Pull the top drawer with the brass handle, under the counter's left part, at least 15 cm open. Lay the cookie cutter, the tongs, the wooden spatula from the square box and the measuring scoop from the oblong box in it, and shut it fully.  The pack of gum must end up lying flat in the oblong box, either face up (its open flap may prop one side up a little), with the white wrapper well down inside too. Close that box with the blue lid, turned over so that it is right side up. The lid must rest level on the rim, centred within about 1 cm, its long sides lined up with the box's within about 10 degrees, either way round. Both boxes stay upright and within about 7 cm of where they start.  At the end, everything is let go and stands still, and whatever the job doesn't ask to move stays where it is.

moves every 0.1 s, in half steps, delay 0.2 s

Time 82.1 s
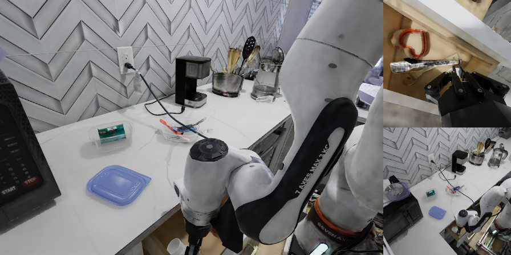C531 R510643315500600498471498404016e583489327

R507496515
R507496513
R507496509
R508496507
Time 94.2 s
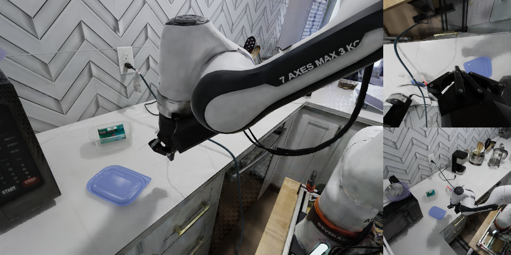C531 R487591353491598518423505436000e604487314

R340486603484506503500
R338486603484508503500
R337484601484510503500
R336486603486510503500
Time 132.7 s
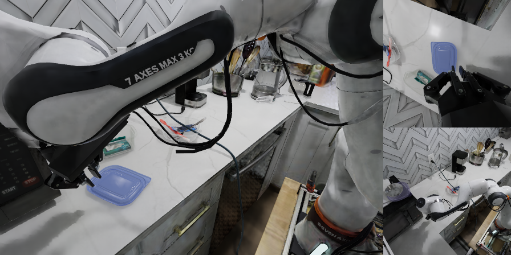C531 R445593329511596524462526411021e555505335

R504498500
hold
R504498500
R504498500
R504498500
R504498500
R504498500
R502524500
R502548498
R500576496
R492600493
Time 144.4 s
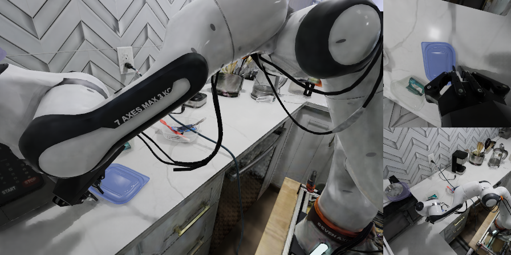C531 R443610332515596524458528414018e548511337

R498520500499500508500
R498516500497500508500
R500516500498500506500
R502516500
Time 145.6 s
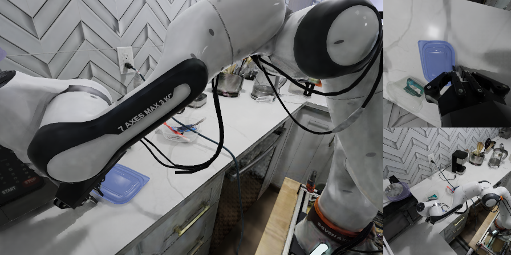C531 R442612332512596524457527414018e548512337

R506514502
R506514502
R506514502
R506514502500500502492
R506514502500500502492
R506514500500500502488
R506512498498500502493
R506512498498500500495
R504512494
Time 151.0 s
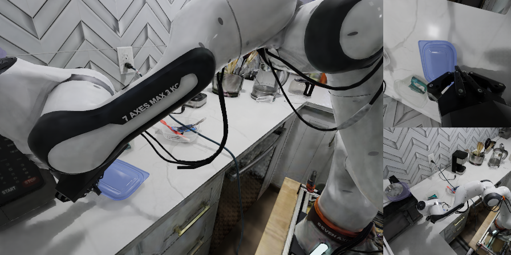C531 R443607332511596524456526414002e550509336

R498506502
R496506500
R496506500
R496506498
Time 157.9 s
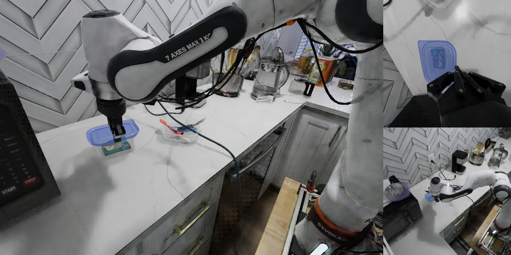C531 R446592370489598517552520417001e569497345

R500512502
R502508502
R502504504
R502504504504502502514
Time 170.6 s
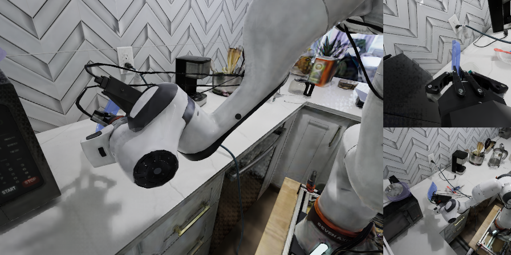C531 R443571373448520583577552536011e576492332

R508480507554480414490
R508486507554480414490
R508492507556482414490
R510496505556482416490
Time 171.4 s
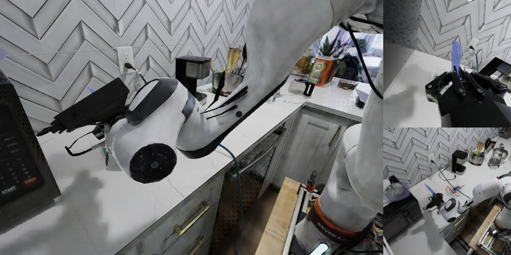C531 R443569373447521582568453556011e577491332

R499526514557486430490
R495538520555488436490
R490546523552488439490
R488552525552490441490
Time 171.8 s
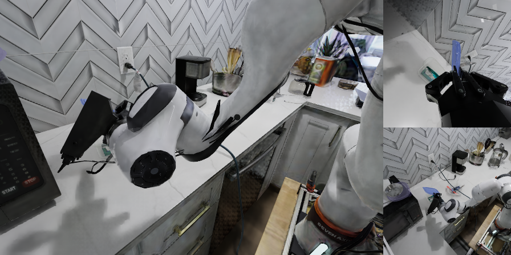C531 R443572375448519583538418543011e575492333

R484552527550490443490
R483542521545492453490
R481532517539494461490
R483514511528496476490
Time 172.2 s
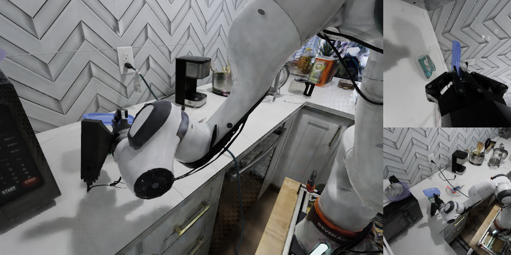C531 R442580379448517584508403524011e569495336

R488500505519498487490
R490492501514498495490
R492486499512500499490
R494488500510500501490
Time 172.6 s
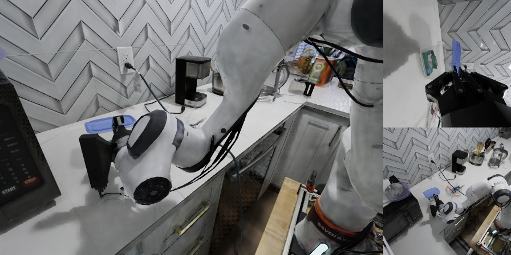C531 R441585380448516584494401515011e565498338

R496488500510500501490
R496492498508500501490
R498496500
hold
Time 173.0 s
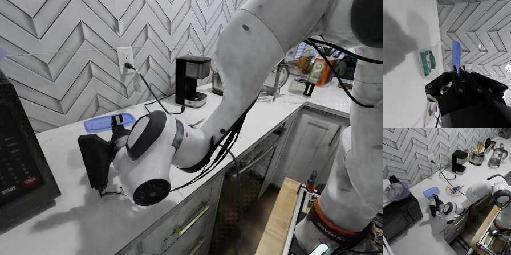C531 R440583380448513584494401511011e565498337

hold
hold
hold
hold
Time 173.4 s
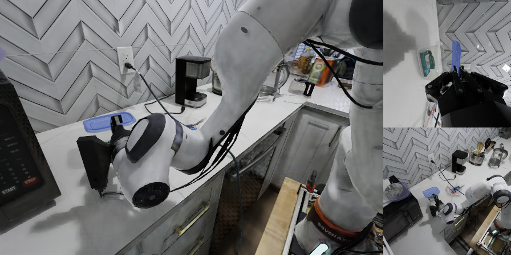C531 R440583380448511584494401510011e564498337

hold
R500510498498504498490
R500520498494506498490
R500528498492510495490
R500536498490514495490
R500534498490514495490
R500534498492512495490
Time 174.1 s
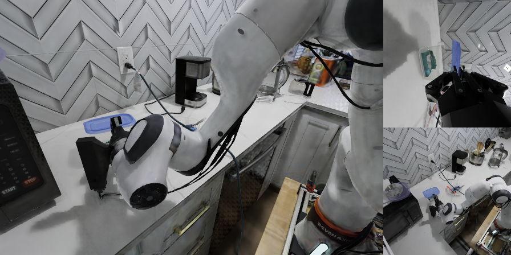C531 R440585380449513585493401511011e563499338

R502530498494508498490
R504528500494506498490
R504520500496504498490
R504512498496504500490
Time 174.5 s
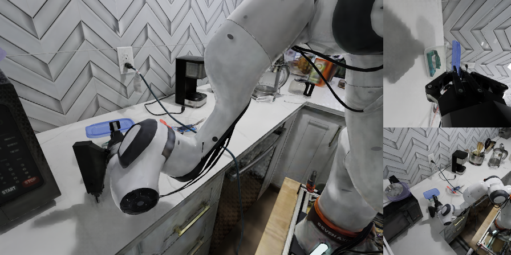C531 R439589380452516587492401513011e560501338

R504506498
R504502498
R506502498
R506502498
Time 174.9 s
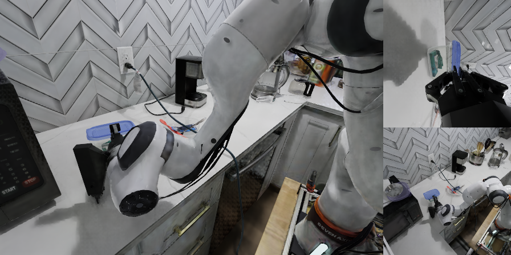C531 R439591380453516587491401514011e559502339

R506502498
R504502498
hold
hold
R502502500500500500514
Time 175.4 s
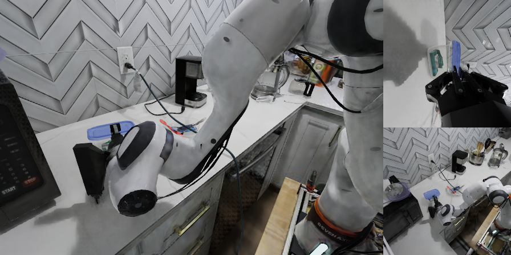C531 R440591380454517587492401515011e559502339

R502502500500500500510
R502502500500500500510
hold
hold
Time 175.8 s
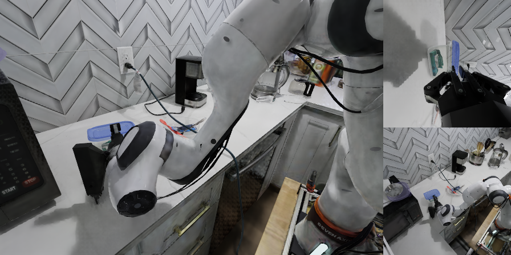C531 R440591380454517587492401515020e559502338

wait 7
R504498496
R507496490
R513496481
R518494475
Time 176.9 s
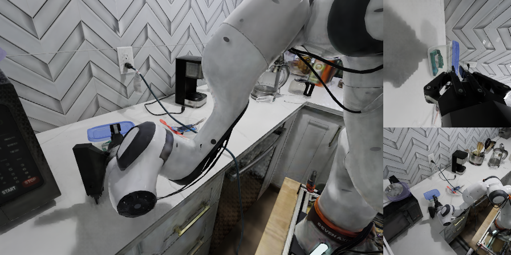C531 R440591380454517587492401515020e559502338

R522492469
R526490468
R530484466
R532478466
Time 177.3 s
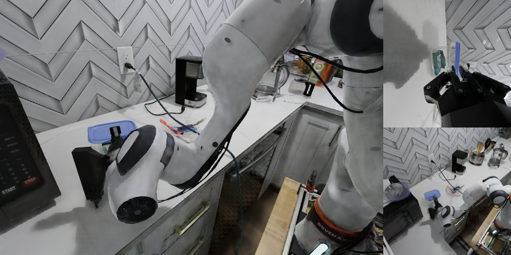C531 R441592377454518587491402515020e559502338

R545460457
R556446450
R568430441
R577420435
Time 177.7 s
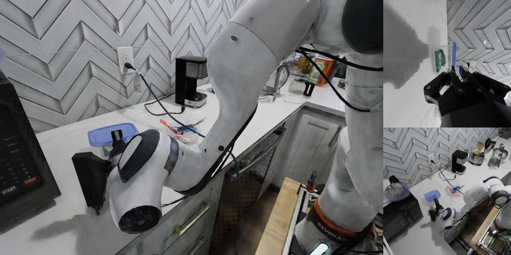C531 R444592372455519587490402516020e561500336

R576422441
R572426449
R554446470
R535462486
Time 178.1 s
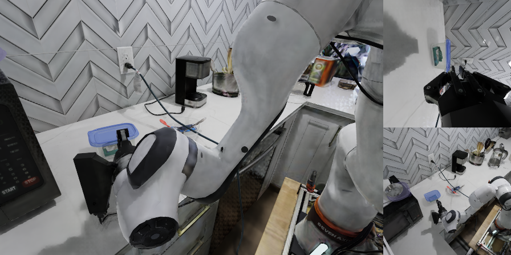C531 R453584362455519587492402517020e569495331

R522476498
R512484501
R508486501
R508484501
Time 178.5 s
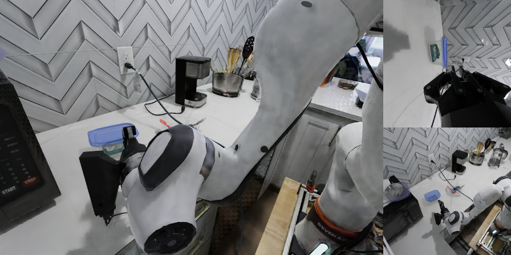C531 R457580359454517587493402516020e575492328

R506486500
R504488500
R502494500
hold
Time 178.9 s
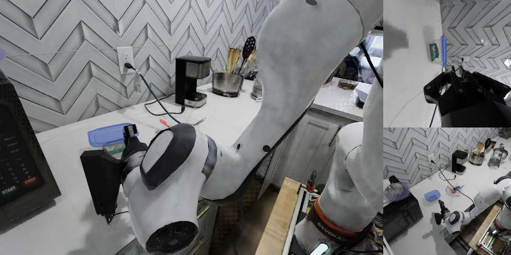C531 R458579359455517587492401515020e576491327

R498504500
R496506498
R496506498
R496504500
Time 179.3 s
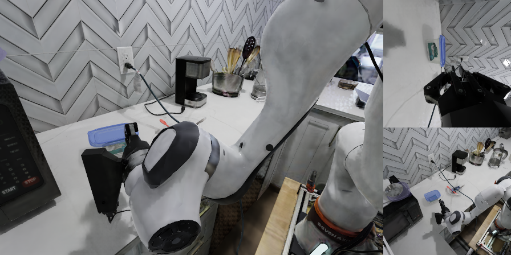C531 R459578360454516588492401514020e577491327

R498502500
hold
hold
hold
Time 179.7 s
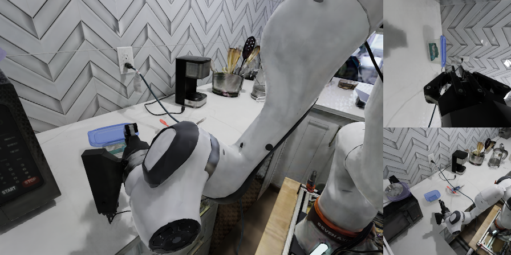C531 R458578359454517587492401515020e577491327

hold
hold
hold
hold
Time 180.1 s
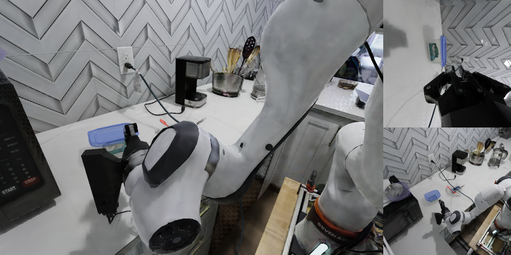C531 R458578359454517587492401515020e577491327

hold
hold
hold
hold
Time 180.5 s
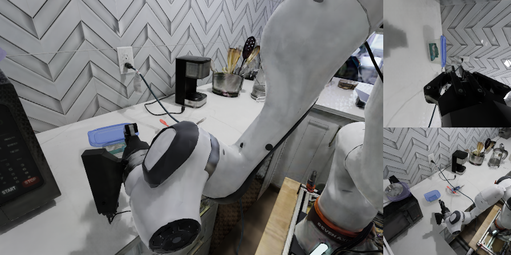C531 R458578359454517587492401515020e577491327

hold
hold
hold
hold
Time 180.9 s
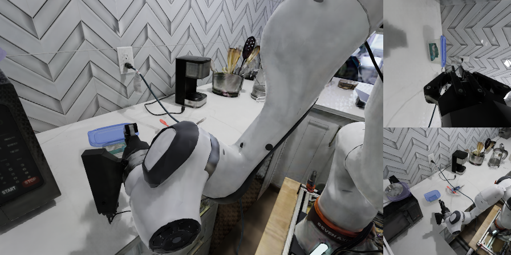C531 R458578359454517587492401515020e577491327

done
